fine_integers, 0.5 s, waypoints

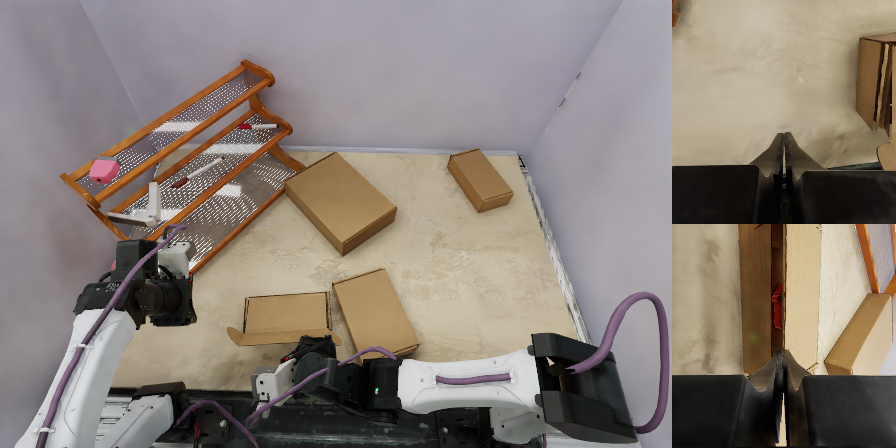R 137 65 109, 51 65 -56, 68 10 73, 1. L 189 302 96, 40 -14 -91, -1 -99 14, 0. Camera -89 -3 856, 56 1 -83, 3 -100 0
13673,6460,10895,14846,22712,14308,145,18886,30216,9636,29347,238,6193,0

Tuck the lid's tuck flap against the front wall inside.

13209,8573,12553,15002,22490,15928,19,18886,30216,9636,29347,238,6193,0
